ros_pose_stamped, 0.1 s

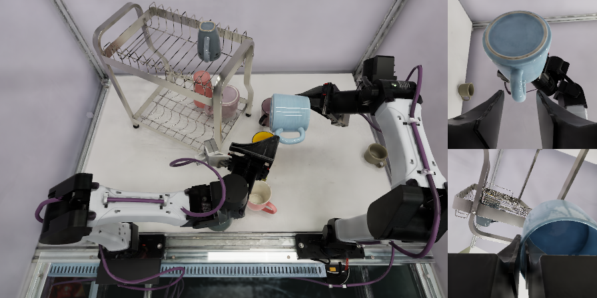R 324 -184 323, 39 77 -51, -90 21 -37, 4. L 191 -100 317, 94 -35 2, -5 -7 100, 40. Camera -126 2 848, 50 2 -87, 0 -100 -2
right_pose: {position: {x: 0.3236, y: -0.1842, z: 0.3233}, orientation: {x: -0.609, y: 0.620, z: 0.160, w: 0.469}}
right_gripper: {position: 0.0044}
left_pose: {position: {x: 0.1907, y: -0.1001, z: 0.3174}, orientation: {x: 0.590, y: 0.373, z: 0.432, w: 0.571}}
left_gripper: {position: 0.0397}

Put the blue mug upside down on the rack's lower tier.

right_pose: {position: {x: 0.3237, y: -0.1851, z: 0.3238}, orientation: {x: -0.611, y: 0.619, z: 0.155, w: 0.468}}
right_gripper: {position: 0.0000}
left_pose: {position: {x: 0.1949, y: -0.1058, z: 0.3190}, orientation: {x: 0.565, y: 0.388, z: 0.407, w: 0.603}}
left_gripper: {position: 0.0441}
